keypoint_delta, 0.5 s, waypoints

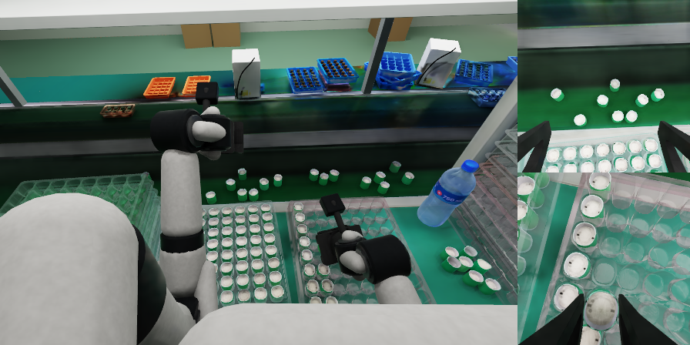R 156 577 325, -16 81 57, 96 0 27, 28. L -107 377 482, 1 66 75, 100 0 -1, 89. Base. Camera 673, -1 71 70, 100 2 0

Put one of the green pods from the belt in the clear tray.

R496503491505501502496500500 L500500500 B500500500
